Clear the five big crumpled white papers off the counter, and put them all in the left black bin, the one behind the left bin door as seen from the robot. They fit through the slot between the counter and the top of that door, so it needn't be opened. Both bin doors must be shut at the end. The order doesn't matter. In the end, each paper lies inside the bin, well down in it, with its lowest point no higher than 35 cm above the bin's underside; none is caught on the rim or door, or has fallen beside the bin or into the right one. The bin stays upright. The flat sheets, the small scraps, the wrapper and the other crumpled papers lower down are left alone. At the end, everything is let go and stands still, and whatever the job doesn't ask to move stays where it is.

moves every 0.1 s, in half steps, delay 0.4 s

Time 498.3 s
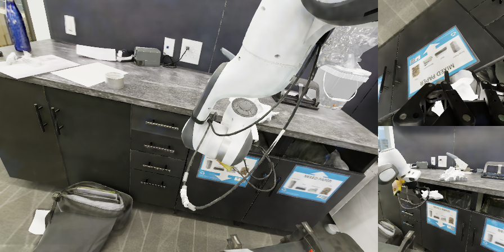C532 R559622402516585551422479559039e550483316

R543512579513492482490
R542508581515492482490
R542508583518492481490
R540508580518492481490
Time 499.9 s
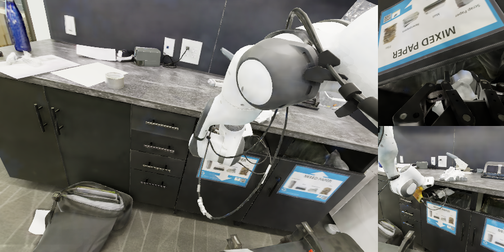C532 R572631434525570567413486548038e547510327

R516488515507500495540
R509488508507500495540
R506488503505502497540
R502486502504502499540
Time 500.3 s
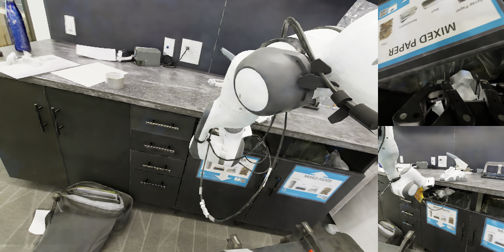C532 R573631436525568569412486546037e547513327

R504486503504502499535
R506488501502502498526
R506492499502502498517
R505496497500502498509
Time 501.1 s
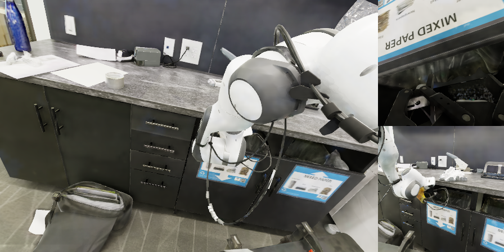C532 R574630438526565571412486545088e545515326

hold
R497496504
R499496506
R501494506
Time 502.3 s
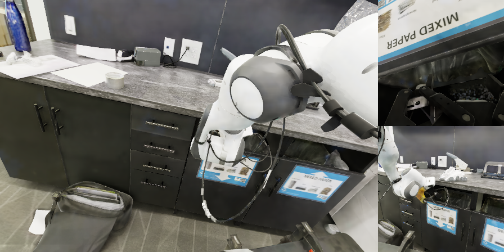C532 R574630438527565571412487546088e546515327

R503500496
R503500496
R503500496
R503500496
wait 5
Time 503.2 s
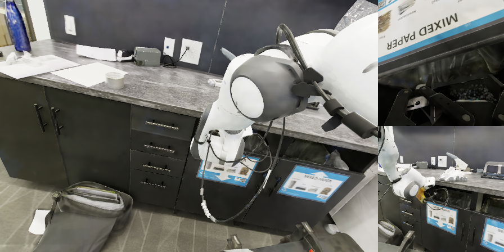C532 R574630438527565571412487546088e546515327

R504480466494494497500
R512460435489490492500
R517436406481486491500
R520416388475484491500
R524394387474484495500
R526380389473484501500
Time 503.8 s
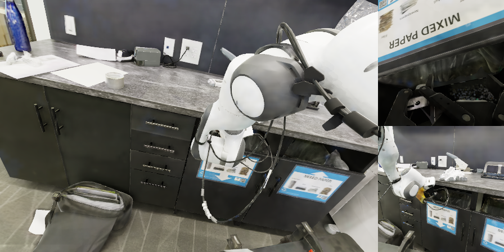C532 R575629435528565571411489545088e547510326

R533368408476486508500
R539362428477486512500
R550360460479488516500
R555358486482490519500
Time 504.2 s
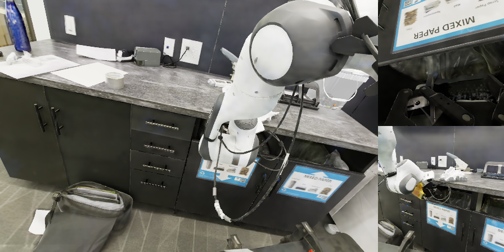C532 R580616423527569567408497540088e551493322

R563364511486494522500
R566374528488496522500
R562396538489496518500
R557416545489498514500
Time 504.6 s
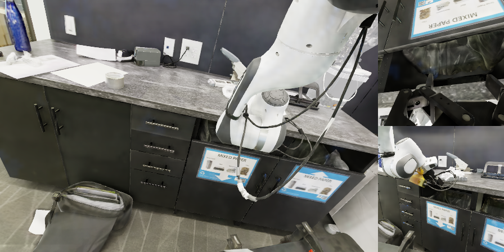C532 R586597416520576562407496536088e564471313

R546438549492498511500
R537452553493498507500
R530466550493498503500
R528472546
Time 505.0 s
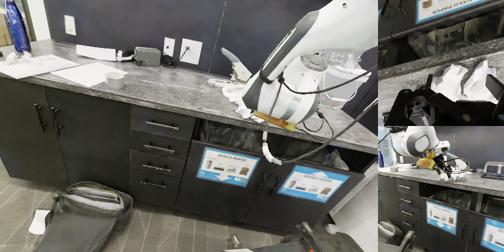C532 R595581420513580559407489535088e576459306

R522482536
R515490529
R510496522
R509498520
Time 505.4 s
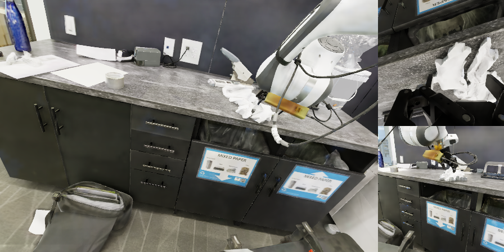C532 R600574424509582557408486536088e581456302

R509498520
R509498520
R509498518
R510502514
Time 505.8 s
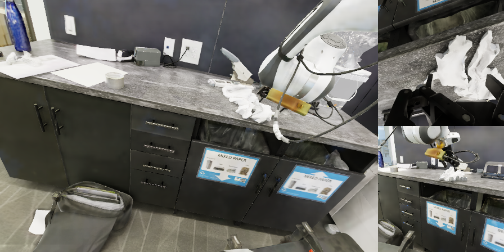C532 R601572426509582556408486536088e581456302

R506504509
R503506507
R500504502
hold
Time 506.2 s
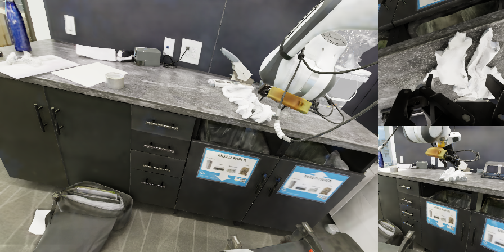C532 R602571428509583556407486535088e581456303

hold
hold
hold
R499520504500502502500
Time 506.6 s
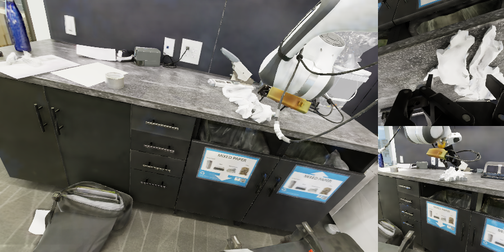C532 R602572429509583555407487535088e581457304

R498542510
R497562516
R500572522502504500500
R504572525
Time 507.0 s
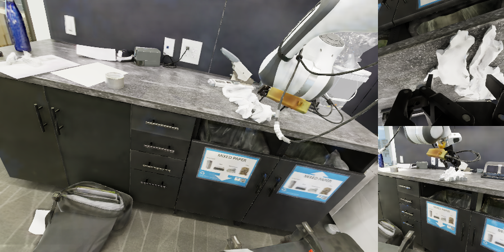C532 R602573428509583555407487535088e581458305

R504568525
R504556523
R504544521
R505530517
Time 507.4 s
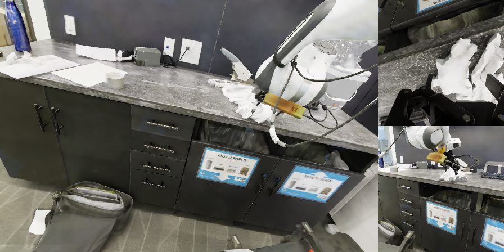C532 R601580429509584554408486536088e582460309

R504520513
R502510511
R501504508
R501502506
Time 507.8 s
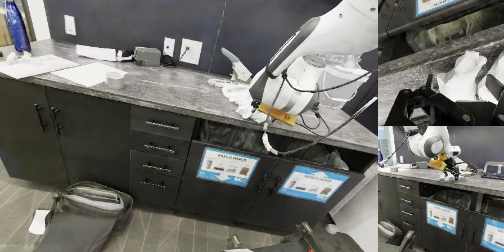C532 R602589431510584554408486538088e583465315

R499500504
R502498502504498499461
R502494502502498498461
R502496500502500498460
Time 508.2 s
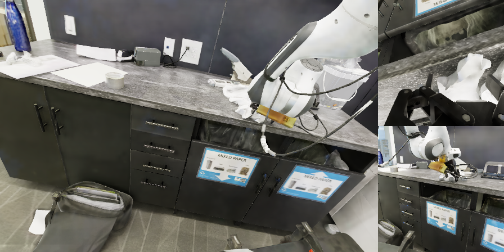C532 R602591433510584554408486538088e583467317

R500496500500500500460
R500498498500500500460
R500498498500500500460
R500498498500498500460
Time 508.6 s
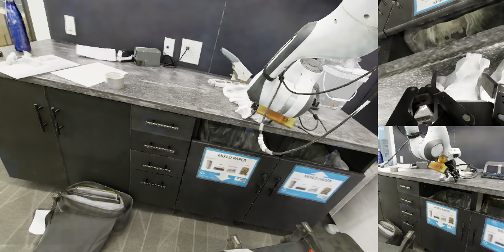C532 R602591433510583555408486537072e584467317

R500498498500498500460
hold
hold
hold
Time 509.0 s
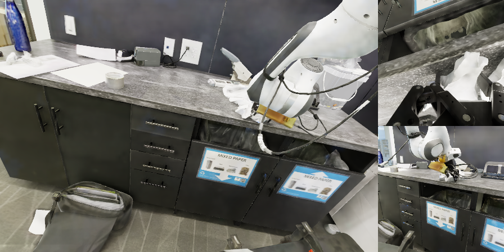C532 R602590433510583555408486537065e584467317

hold
R499484494
R498472489
R497444481
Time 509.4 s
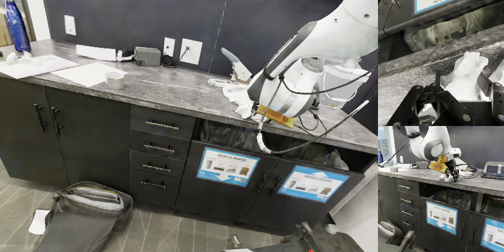C532 R602590433509583555408486537065e584467317

R497420473
R494434468
R490456466
R490482466495502503490
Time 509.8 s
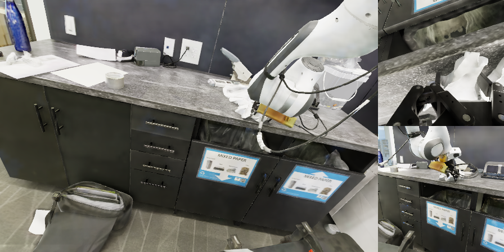C532 R602589434509582556408486536065e584466317

R495498469494502501490
R496502477
R496500489
R496498497
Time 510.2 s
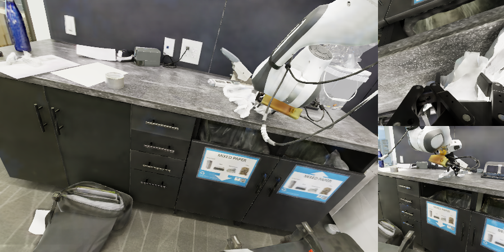C532 R602579433510582557408486535065e582462311

R499498504
R501498504
R501498504
R501498504
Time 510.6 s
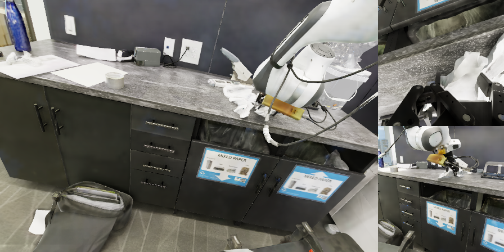C532 R602580429510583555408487537065e581461309

R499500504
R499500504
R499500504
R501500504
R501500504
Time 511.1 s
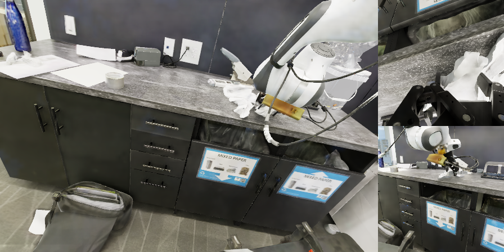C532 R602580429510583555408486537065e581461309

R501500504
R501500504
R501500504
R501500504
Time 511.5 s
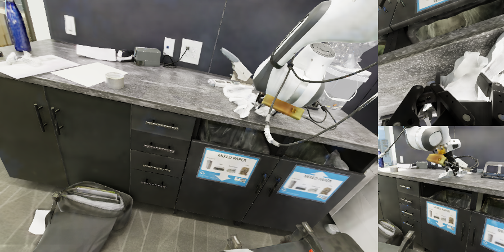C532 R602579430510583555408486537065e581461309

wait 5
R500508480502504500490
R496512457504506499490
R491516435507510497490
R484516418509510496490
R478514409509512496490
R479508403509512497490
R481502401509512497490
R485498402509512497490
R487496402509512497490
